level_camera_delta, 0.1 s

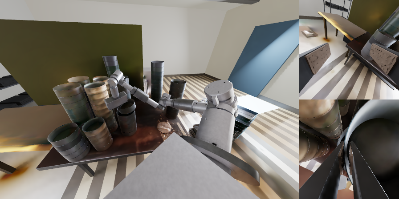R -257 448 552, -16 93 33, 75 -11 66, 6. L -598 485 -22, -59 38 72, 65 -31 70, 78. Base. Head -40 32. Camera 747, 0 54 84, 100 -1 0

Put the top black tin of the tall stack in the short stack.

R493505497501500500494 L500500500500500500500
